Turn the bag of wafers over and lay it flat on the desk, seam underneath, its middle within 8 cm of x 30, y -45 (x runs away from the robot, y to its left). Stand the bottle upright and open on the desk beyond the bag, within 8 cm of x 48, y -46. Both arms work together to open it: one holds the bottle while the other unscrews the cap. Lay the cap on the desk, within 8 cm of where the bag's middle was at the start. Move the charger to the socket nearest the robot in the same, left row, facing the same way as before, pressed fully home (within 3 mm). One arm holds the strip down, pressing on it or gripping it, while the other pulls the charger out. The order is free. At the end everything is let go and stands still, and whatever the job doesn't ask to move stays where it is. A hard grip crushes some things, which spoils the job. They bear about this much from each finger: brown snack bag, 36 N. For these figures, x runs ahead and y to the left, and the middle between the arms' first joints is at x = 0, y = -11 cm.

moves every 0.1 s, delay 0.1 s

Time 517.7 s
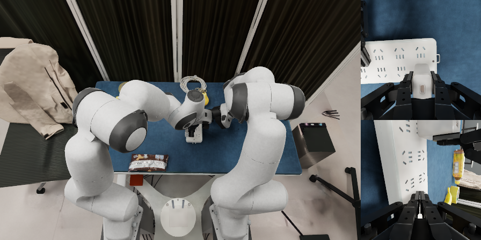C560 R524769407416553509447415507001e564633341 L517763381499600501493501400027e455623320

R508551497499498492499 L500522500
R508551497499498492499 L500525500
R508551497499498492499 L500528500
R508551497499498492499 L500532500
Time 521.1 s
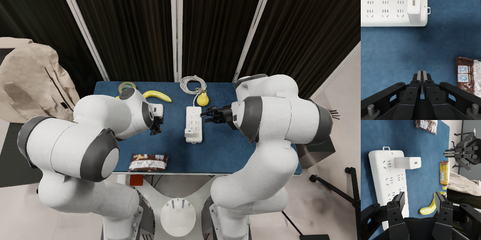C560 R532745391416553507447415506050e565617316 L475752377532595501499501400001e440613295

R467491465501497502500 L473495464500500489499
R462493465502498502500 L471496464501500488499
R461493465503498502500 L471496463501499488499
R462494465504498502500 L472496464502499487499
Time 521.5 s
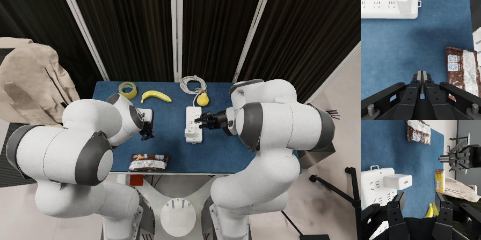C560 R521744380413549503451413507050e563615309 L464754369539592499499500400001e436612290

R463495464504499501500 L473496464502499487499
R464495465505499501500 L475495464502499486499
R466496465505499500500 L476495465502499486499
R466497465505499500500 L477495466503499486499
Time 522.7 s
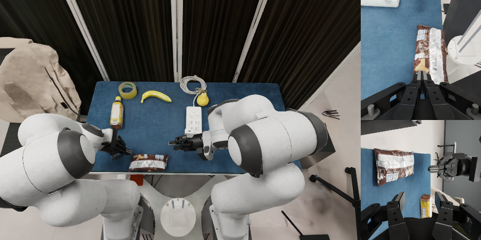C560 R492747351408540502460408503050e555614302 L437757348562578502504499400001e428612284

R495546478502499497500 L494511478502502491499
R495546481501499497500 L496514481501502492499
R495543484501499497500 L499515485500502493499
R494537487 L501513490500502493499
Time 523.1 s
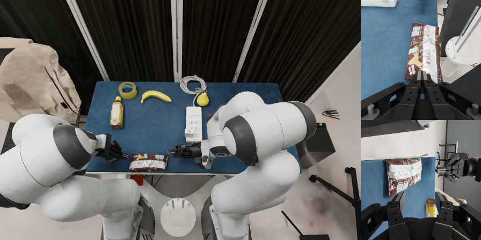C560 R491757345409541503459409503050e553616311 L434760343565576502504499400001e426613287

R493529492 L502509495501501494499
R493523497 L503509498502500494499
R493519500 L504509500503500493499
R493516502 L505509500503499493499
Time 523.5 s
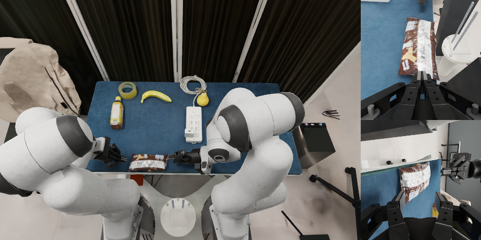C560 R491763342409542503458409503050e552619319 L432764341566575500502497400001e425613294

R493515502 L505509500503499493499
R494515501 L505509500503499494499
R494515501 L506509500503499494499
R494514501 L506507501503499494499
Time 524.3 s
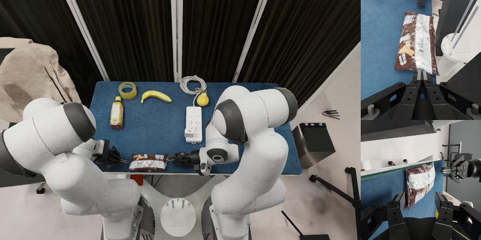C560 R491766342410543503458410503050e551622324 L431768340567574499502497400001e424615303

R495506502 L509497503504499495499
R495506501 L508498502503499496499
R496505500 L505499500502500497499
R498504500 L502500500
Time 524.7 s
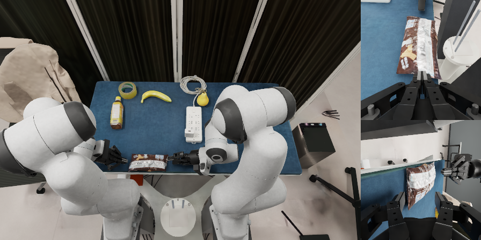C560 R490767342409542503458409501050e550623326 L433768341570572501503499400001e424615304

hold
hold
hold
R501498500
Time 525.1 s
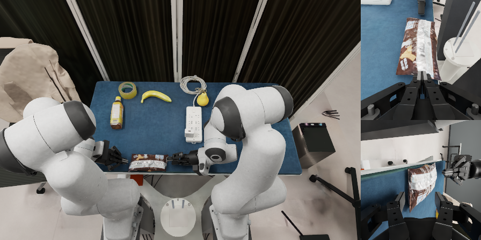C560 R489769342409542502458409501050e550624328 L433768341571571502503500400001e424615304

R501498500
R501498500
R501498500
R501498500
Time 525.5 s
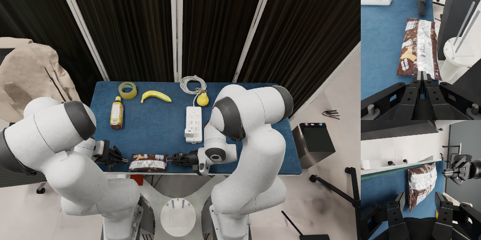C560 R489769342409542502458409501050e550624328 L433768341571571502502500400001e424615305

R501498500
R501498500
R501498500
R501498500
R501498500
R501498500
R501497500
R501497500
R501497500
R501498499
R501498499
R501499498
R501499498
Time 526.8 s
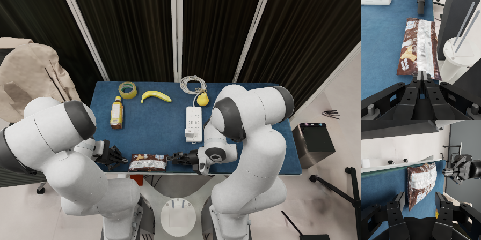C560 R489768343410543502457410500050e550623327 L433768341571571502502500400001e424615305

hold
hold
hold
hold
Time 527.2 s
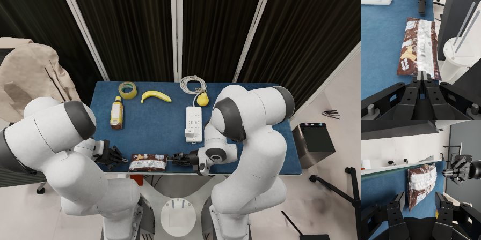C560 R490768342410543502457410500050e550623326 L433768341571571502503500400001e424615305

hold
L504505499
L508510498
L512515498
L513518496
L509516495
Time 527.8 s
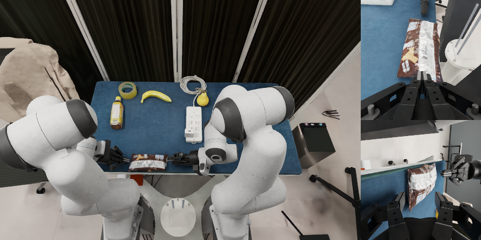C560 R490768342410543502457410501050e550623326 L436769342572570503505499400001e424616307

L504517495501502502499
L500516498501502503499
L498513499501502503499
L498512499501503503499
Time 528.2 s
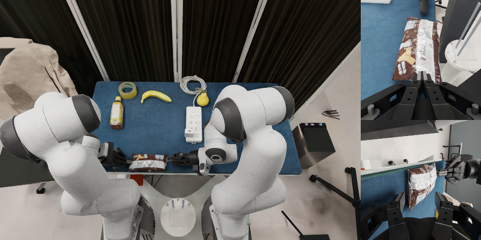C560 R490768342410543502457410501050e550623326 L438773341572569503505499400001e424618313

L497513499501503503499
L497513499502503503499
L498515498501503503499
L498516498501503503499
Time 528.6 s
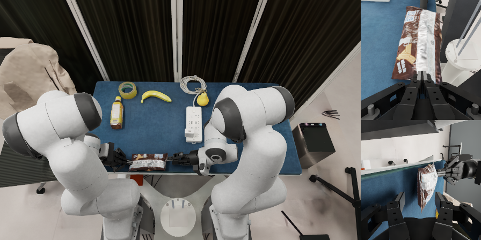C560 R490768342410543503457410501050e550623326 L438774341572569503505499400001e424619315

L497516498501503503499
L497515498501503503499
L497515497500503503499
L497515497500503503499
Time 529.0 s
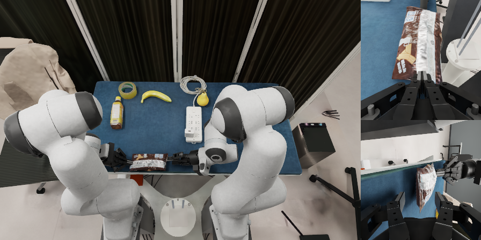C560 R490768342410543503457410501050e550623326 L438774341572569504505500400001e424619316

L496515497500503503499
L496515497500503503499
L496515497500503503499
L496515497500503503499
L496515497500503503499
R491501501 L496515496500502503499
R483501501 L496515496500502503499
R475501501 L496515496500503504499
R471503501 L496515496500503504499
R469505500 L496515496500503504499
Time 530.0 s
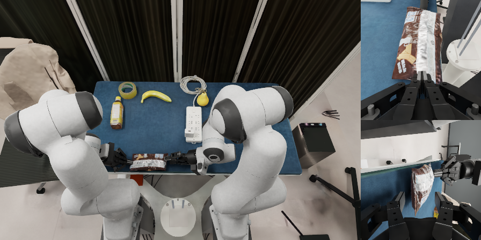C560 R486767342409541503459409500050e549623326 L438774342573569504506500400001e424619316

R469508499 L496515496500503504499
R475508499 L496515496500503504499
R479508499 L496515496500503504499
R484502499499500499488 L496514495500503504499
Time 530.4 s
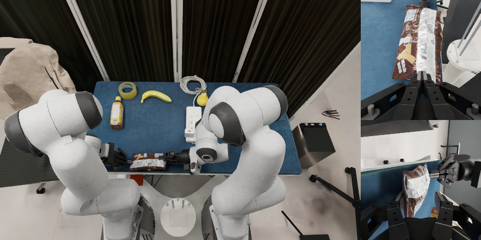C560 R478766343409541503459409500050e546623325 L438774342573568504506500400001e424619316

R488499499499500499488 L496514495500503504499
R490497499499500499488 L496513495500503504499
R492495499 L496513495500504504499
R492493500 L496513494500504504499
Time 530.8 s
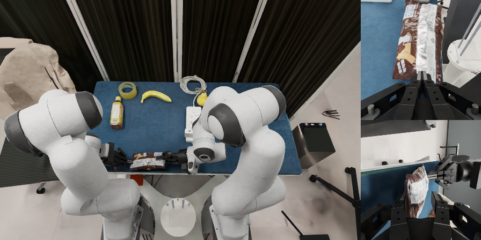C560 R475765343409540502460409501038e545623324 L438774342573568504506500400001e424619316

R493491499 L496512494500504504499
R493491499501500499500 L496512494500503504499
R494490498 L496512494500503504499
R496493497 L496512494500503504499
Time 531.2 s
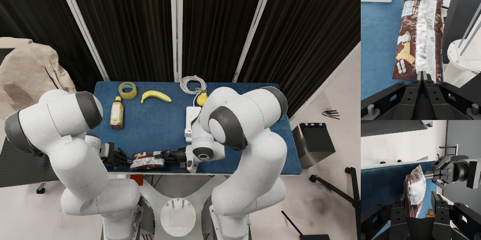C560 R474762343408540501460408500038e546621322 L438775342573569504506500400001e424619317

R497496496500501499478 L496512494500503504499
R499498495500501499478 L496511494500503504499
R500500494500501499478 L496511494500503504499
R499501494500501499493 L496511493500503504499
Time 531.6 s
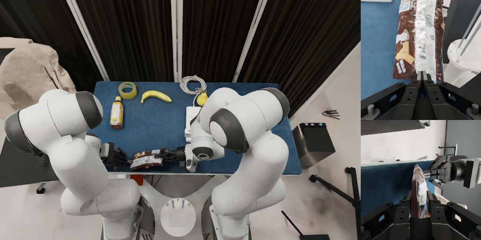C560 R473761344408540501460408500016e546621320 L438775342573569504506500400001e424619317

R499500494 L496511493500503504499
R499500495 L496511493500503504499
R499500496 L496511494500503504499
R499500496 L496511494500503504499
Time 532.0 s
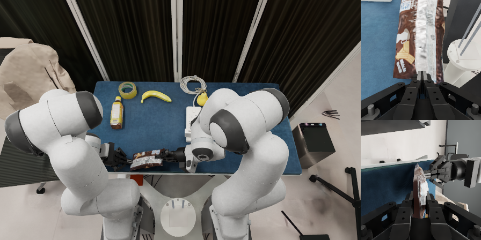C560 R473761343408540503460408501016e545620319 L438775342573569504506500400001e424620317

R499500497 L496511494500503504499
R499500497 L496511494500503504499
R499501497 L496511494500503504499
R499501498 L496511494500503504499
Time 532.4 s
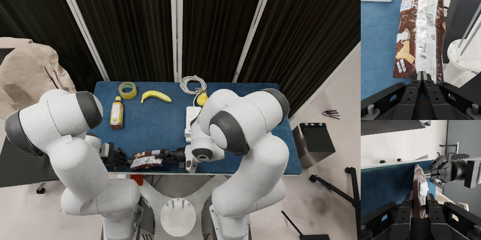C560 R473761343409541503459409501016e545620318 L438775342573569504506500400001e424619316

R499500498 L496511494500503504499
R498500498 L496511494500503504499
R498500498 L496511494500503504499
R498500498 L496511494500503504499
R498500498 L496511494500503504499
R498500498 L496511494500503504499
R498500498 L496511494500503503499
R498500498 L494496494498501505499
R498500499 L491481494496498506499
R498500499 L490473494496497507499
R505478500505497500500 L489456495496494508499
R513455504510496500500 L492441497497492508499
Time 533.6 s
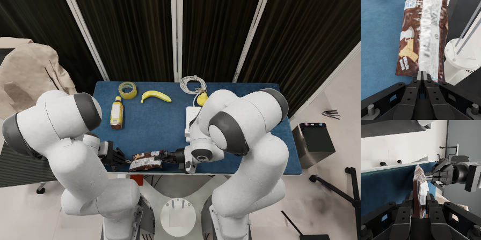C560 R472761341409541501459409500016e545619316 L435773342570571501508493401001e424618312

R520443506514494499500 L496442500499490508540
R524436506515494499500 L498447503501489508540
R526441505514496498500 L501459502503491507540
R532451508516495498500 L501473504500492507540
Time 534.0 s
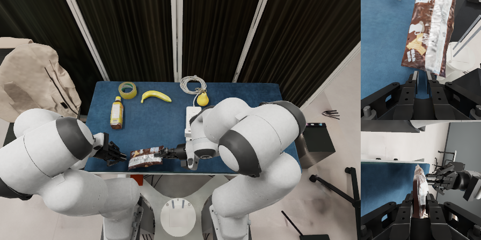C560 R474745342408539500461409484016e551614298 L432758344565576503519487403025e427613288

R536461510519494498500 L500484508498492508540
R540473516521493498500 L498492513496491509540
R543481522522492499500 L495497515495491510536
R543486524524491500500 L494497519495491509524
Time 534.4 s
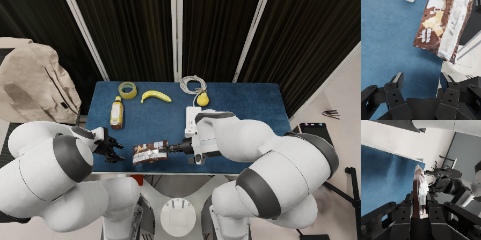C560 R482735344409541499462416462016e557612279 L431755348560580505529484406073e429612279

R542489524524491500500 L493496523495490509512
R542490524524490501500 L493497525495490509500
R541490523525490500500 L493498526494490509500
R540488525525490501500 L494500526494490508500
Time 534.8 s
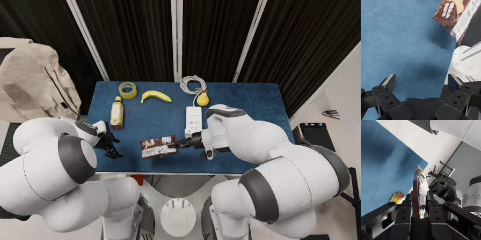C560 R493732349409541499468428439016e559613276 L429753354554584506541480411085e430612280

R540486527525490500500 L493502526493490508500
R540485527525490500500 L492504526493490509500
R541485527525489500500 L491504527493490509500
R541486526525489500500 L490504527493490509500
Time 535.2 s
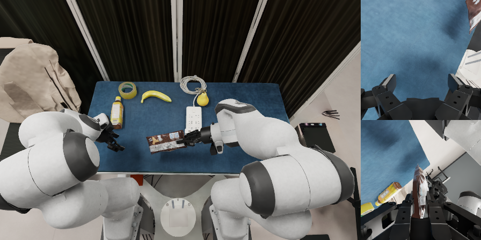C560 R501729354409541499475443421016e559613276 L428752361549587506551477417085e431612283

R542487526525489500500 L490504527493491509500
R544490524525490500500 L489504526492491510500
R545493523525490500500 L488503526492491510500
R547497520524489500500 L488503527492491510500
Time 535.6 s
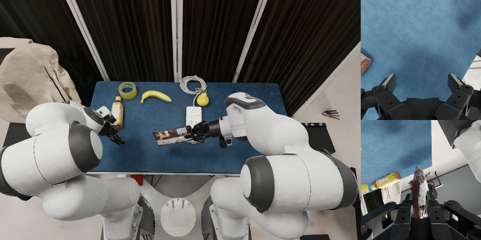C560 R511724359409541499487470406016e561612276 L426753369542591503563474427085e431612290

R548500519524489500500 L488502527493491510500
R550504517523489500500 L487502528493491510500
R551508517523489500500 L487502528493491510500
R553512515522489500500 L487501528494490510500
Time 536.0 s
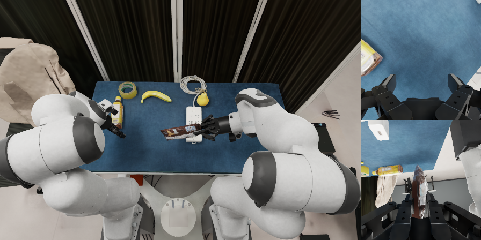C560 R520722362409542500497493400016e562612277 L425753375537593500571472435085e431613295

R554515513522488501500 L487501528494490510500
R556518511521488501500 L487501528494490510500
R557520509521488501500 L487500529494491510500
R559522507521488501500 L487500530494491510500
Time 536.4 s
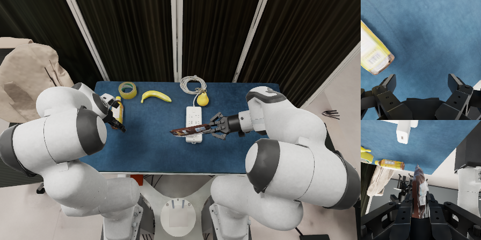C560 R531723364409542500509519402016e564612282 L422753382531595497579473446085e431614301

R560523505522488500500 L488499530493491510500
R561524503522488500500 L489498529493491509500
R561524502522488501500 L489497529493490509500
R561524500521488501500 L489497529493490509500
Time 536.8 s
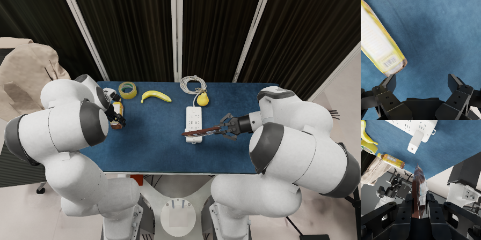C560 R543726365409542500520543412016e567612290 L420754389524597492587475457085e430616308

R562525500521488501500 L488497529493490509500
R562526499521488501500 L488496530493491509500
R562526498521488501500 L488496530493491510500
R562526497521487501500 L487495530494491510500
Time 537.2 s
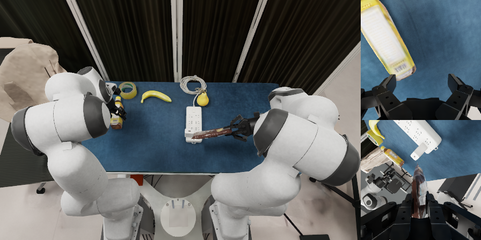C560 R557730365409542500531566431016e571614299 L418754397519597486593478471085e430619316

R562526496521487501500 L487495530494491510500
R563526495521487501500 L486494530494490510500
R563526494521487501500 L485494530493490510500
R561529493521488501500 L484493531493490510500
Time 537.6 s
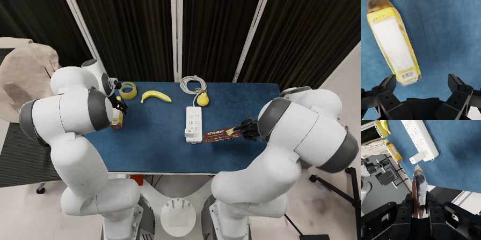C560 R570734365410543499538580454016e576616308 L417754404515597480597482483085e429622323

R559532492521488501500 L483493532493491511500
R551542491520487501500 L483493532494491511500
R544549491519487501500 L483493531494491511500
R534544491513490502500 L485493525496494509500
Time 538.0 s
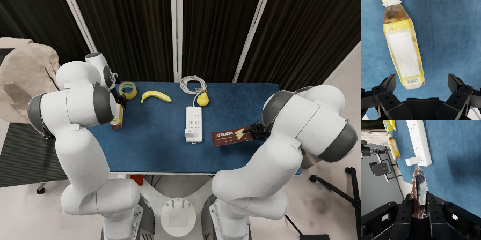C560 R580739366410544500542588477016e580620315 L415754410512596474599486493085e429626329

R527545491510492502500 L485492522497495509500
R523543492508493502500 L486491519497496508500
R521541493508494502500 L486489517498496508500
R520538494507496501500 L487488516498497508500
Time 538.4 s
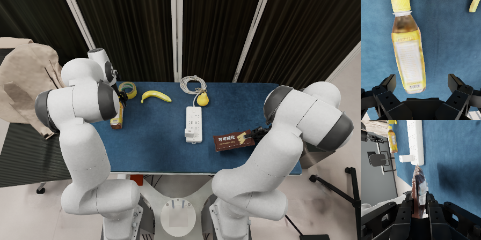C560 R584749364410543497543590494016e585625324 L414755415510595470599490501085e429630335

R520535495506497501500 L487488515499497508500
R519532496504499501500 L487489515499497508500
R518529496 L487489515499497508500
R517527497 L487489515499498508500
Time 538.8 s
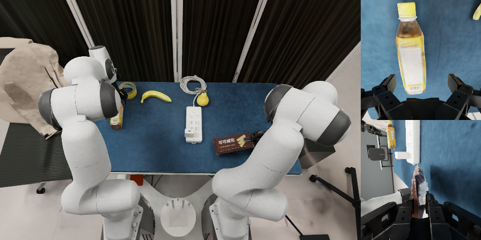C560 R585754364410543496543590500016e587628328 L413755418509594468600492505085e430632338

R516527497501502501500 L487488515499498508500
R515527497 L487488516499498508500
R515526497 L487488515499498507500
R515523497 L488488512500499507500
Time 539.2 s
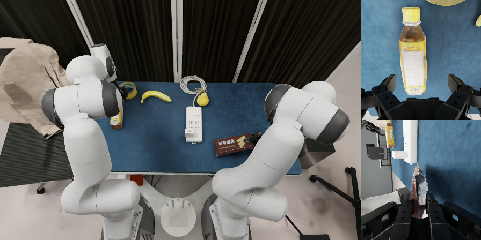C560 R585757364410543495543590501016e588630329 L413755420508593465599495509085e430635341

R515520497 L488488510500500506500
R515518497 L489488507501501506500
R515517497 L489487506501501506500
R513516497 L489487506501501506500
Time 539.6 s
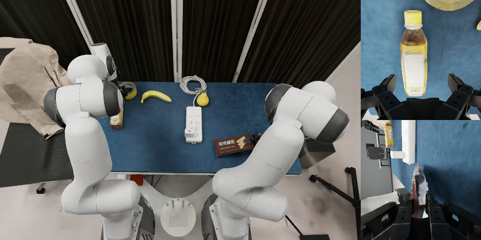C560 R586759364410543496543590502016e590631330 L412756421508593465599496510085e430636342

R509513497 L492487505501501504500
R503510498 L496490503
R499504499 L498494500
R497499500 L499497498
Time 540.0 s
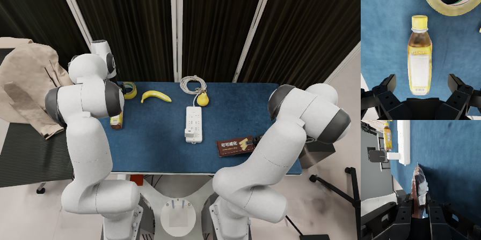C560 R590763363409542498542591500016e593634332 L410753423504594465600500509085e431636342

R497496501 L500499497
R498495500 L501499497
R498496499 L501499497
R499496499 L501499497
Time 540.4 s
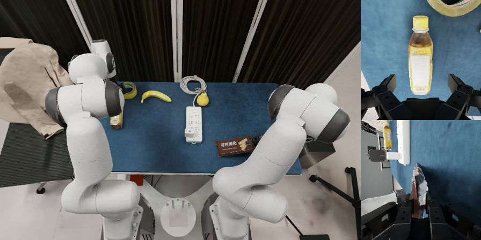C560 R589763364409542498542591501016e593635333 L409753423503594465600500509085e431636342

R499496499 L501499497
R499496499 L501499497
R499496499 L501499497
R500496499 L501499497
R500496498 L501500498
R500496498
R500497498
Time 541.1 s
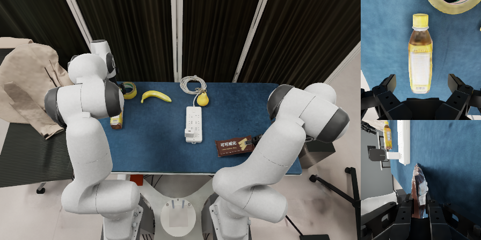C560 R589763364409542497542591501016e593635333 L410752423503594465600500509085e431635341

R499498498
R498499498
R498500498 L500501502
R498500498 L500501502
